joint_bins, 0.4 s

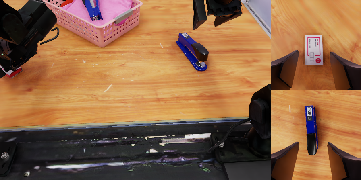R joints 11 69 47 -27 0 0, 305 -246 126, 64 13 -75, 19 -98 0, 58. L joints -30 86 32 -19 -60 -76, 272 295 39, 55 68 -48, 80 -60 6, 61. Camera -218 -27 437, 68 -4 -74, -6 -100 0

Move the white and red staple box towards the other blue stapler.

128 128 128 128 128 128 171 129 140 127 135 129 127 179
